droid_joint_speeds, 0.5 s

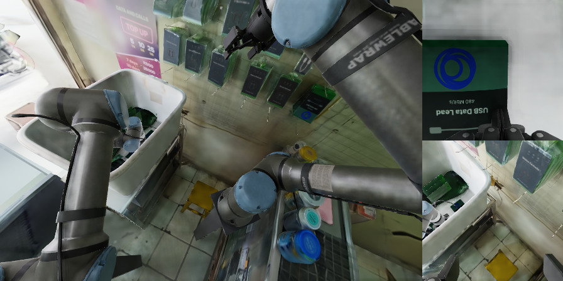R joints -72 -54 -110 -79 84 15, 370 -353 435, 48 3 -88, 2 -100 -2, 88. L joints -104 -165 -83 -23 89 299, 597 20 -354, -1 0 -100, 73 -68 0, 4. Camera -59 -40 663, 49 -36 -80, -37 -91 19

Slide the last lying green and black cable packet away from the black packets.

[0.00, 0.00, 0.00, 0.00, 0.00, 0.00, 0.00, -0.01, 0.00, 0.02, -0.02, 0.00, -0.01, 0.95]
